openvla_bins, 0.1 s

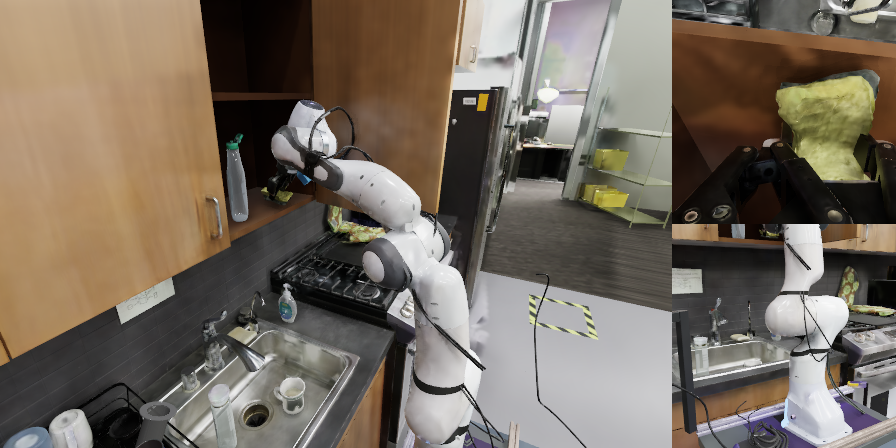R -201 -101 1125, -40 67 62, -44 45 -77, 51. Camera 877, 0 -93 -36

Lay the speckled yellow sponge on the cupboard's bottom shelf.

126 131 131 128 128 128 31
